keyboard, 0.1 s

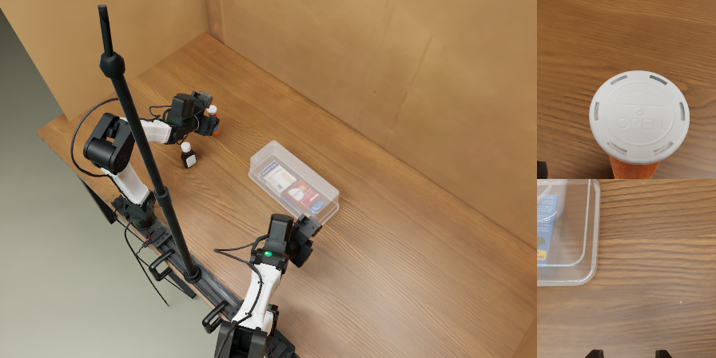R 104 1173 532, 52 68 52, 71 -1 -70, 23. L -211 1182 993, 37 59 71, 89 0 -46, 71. Camera 1302, 0 85 53, 100 0 0

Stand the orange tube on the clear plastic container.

L> d4 f7 w7
